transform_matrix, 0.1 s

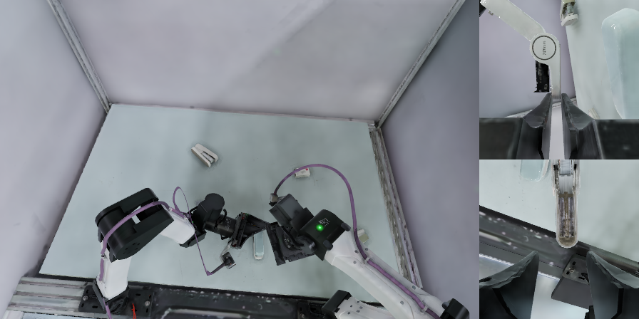R 133 -156 146, 20 16 -97, 35 -93 -8, 50. L 225 -101 95, -19 -96 -20, 17 17 -97, 8. Camera -84 -28 938, 54 2 -84, 7 -100 2
right matrix: 0.914 0.352 0.204 0.133 0.324 -0.933 0.158 -0.156 0.246 -0.079 -0.966 0.146; gripper: 0.050
left matrix: -0.967 0.172 -0.187 0.225 0.216 0.170 -0.961 -0.101 -0.134 -0.970 -0.202 0.095; gripper: 0.008

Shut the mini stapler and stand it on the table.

right matrix: 0.906 0.354 0.231 0.144 0.320 -0.931 0.175 -0.149 0.277 -0.085 -0.957 0.140
left gripper: 0.000
